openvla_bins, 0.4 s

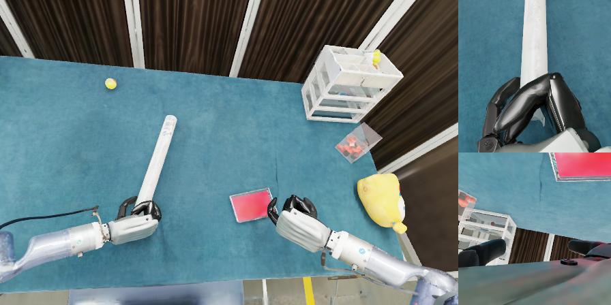R 152 118 658, 7 -36 93, -100 -3 6, 63, tips -9 90 122, -20 142 139, -23 80 86, -37 79 74, -49 78 59. L -224 128 712, -18 -31 93, 90 32 28, 35, tips 25 91 113, 45 123 134, 40 80 83, 47 80 63, 64 78 55. Camera 753, 19 -47 -86

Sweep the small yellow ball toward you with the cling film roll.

128 128 128 128 128 128 167 128 128 128 128 128 128 128 128 128 128 128 128 128 128 128 93 84 114 131 80 167 0 128 128 128 128 128 128 128 128 128 128 128 128 128 128 128
